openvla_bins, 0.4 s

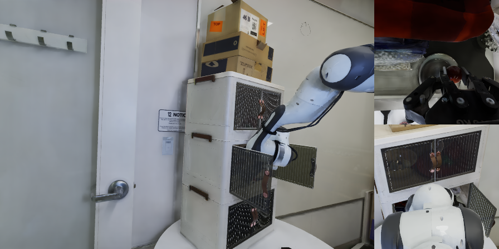R 352 292 980, -18 81 55, 76 -24 61, 33. Camera 628, 5 -100 -4

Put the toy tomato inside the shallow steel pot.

133 128 132 129 129 127 69
